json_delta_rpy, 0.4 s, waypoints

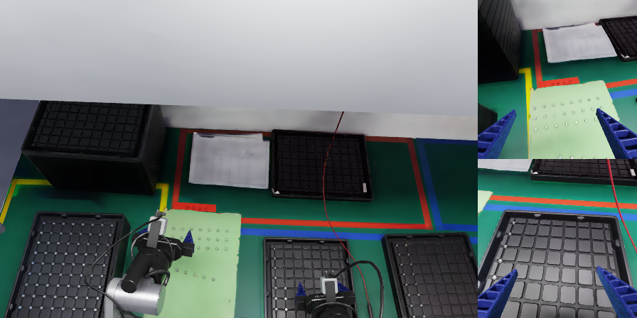R 334 -230 92, 78 10 -61, 13 -99 0, 103. L 443 211 222, 80 -14 -58, -16 -99 1, 103. Camera 66 33 1302, 50 -1 -87, 3 -100 2

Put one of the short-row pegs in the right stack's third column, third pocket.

{"right": {"position": {"x": 0.9, "y": 26.1, "z": -2.7}, "rotation": {"roll": -0.1, "pitch": 0.5, "yaw": 3.9}, "grip": 0.46}, "left": {"position": {"x": -14.4, "y": 13.1, "z": -7.3}, "rotation": {"roll": 0.4, "pitch": 1.3, "yaw": -4.5}, "grip": 0.46}}
